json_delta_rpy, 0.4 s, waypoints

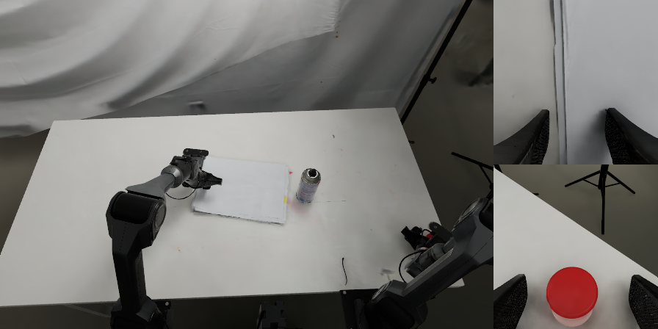R 199 -530 19, 51 -61 -61, -76 -65 1, 79. L 431 190 22, 30 -5 -95, -17 -99 0, 42. Camera -84 44 943, 54 -1 -84, -4 -100 -1

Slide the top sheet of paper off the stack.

{"right": {"position": {"x": 2.4, "y": 2.2, "z": -0.9}, "rotation": {"roll": -0.2, "pitch": -0.8, "yaw": 0.4}, "grip": 0.78}, "left": {"position": {"x": 0.2, "y": 2.4, "z": -2.9}, "rotation": {"roll": -0.1, "pitch": -0.3, "yaw": 0.2}}}
